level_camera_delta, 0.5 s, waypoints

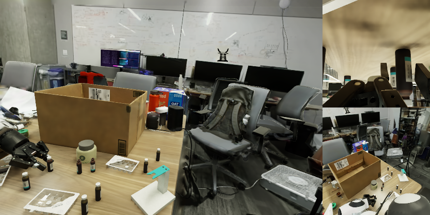R -409 417 536, 82 57 -4, 5 0 100, 32. Camera 449, 2 27 96, 100 -9 0

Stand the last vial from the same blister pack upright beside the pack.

R468470501503494507501
